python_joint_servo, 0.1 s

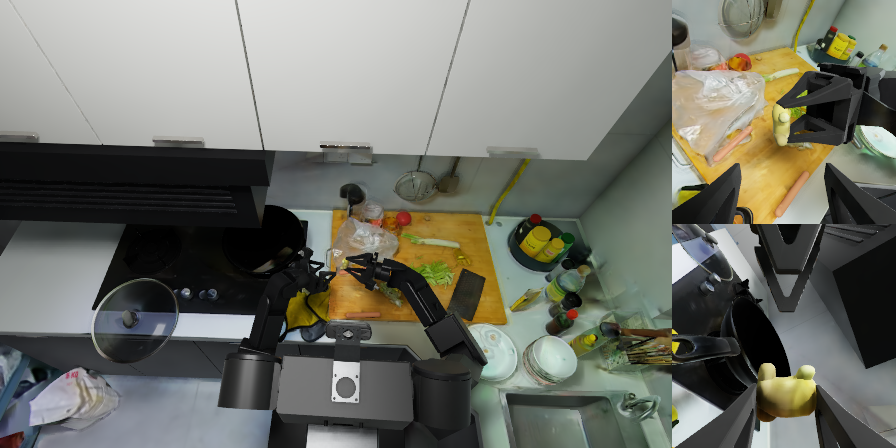R joints -29 24 35 -91 31 33 -36, 445 -7 243, 21 98 -3, 49 -8 87, 38. L joints 11 -11 -9 117 48 -12 -67, 403 61 274, 55 -75 -38, -68 -66 32, 57. Camera -183 26 1368, 57 1 -82, 4 -100 2
right.servo_j([-0.505, 0.418, 0.613, -1.596, 0.544, 0.577, -0.621])
right.gripper.move(0.038)
left.servo_j([0.186, -0.193, -0.150, 2.043, 0.838, -0.203, -1.172])
left.gripper.move(0.057)

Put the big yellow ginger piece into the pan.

right.gripper.move(0.000)
left.servo_j([0.210, -0.156, -0.191, 1.978, 0.787, -0.221, -1.128])
left.gripper.move(0.058)
